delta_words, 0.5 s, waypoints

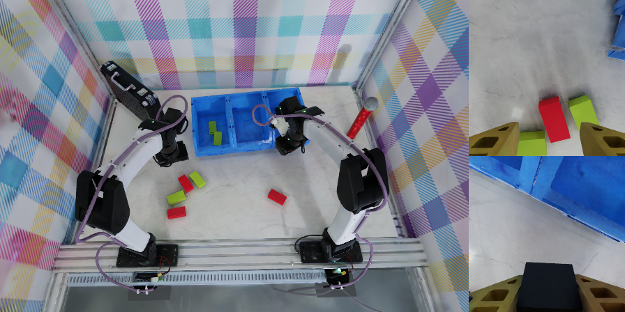R 179 846 513, -6 98 21, 83 -7 55, 31. L -226 835 458, -6 98 18, 95 0 31, 45. Camera 957, -1 87 49, 100 2 0

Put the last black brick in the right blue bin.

R right 22 down 26 away 116 tipaway 2 cw 27 tipleft 6 close 31 L right 0 tipaway 0 open 1
